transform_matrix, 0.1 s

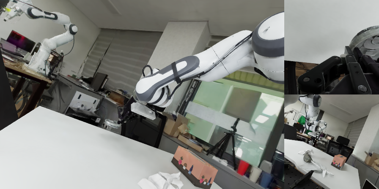R 779 268 126, 41 8 -91, -22 97 -1, 10. Camera 43 465 261, 95 -31 7, -30 -85 44
matrix: -0.883 -0.222 0.412 0.779 -0.207 0.975 0.082 0.268 -0.420 -0.012 -0.907 0.126; gripper: 0.010

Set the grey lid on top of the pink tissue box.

matrix: -0.903 -0.104 0.417 0.754 -0.096 0.995 0.041 0.173 -0.419 -0.003 -0.908 0.167; gripper: 0.000
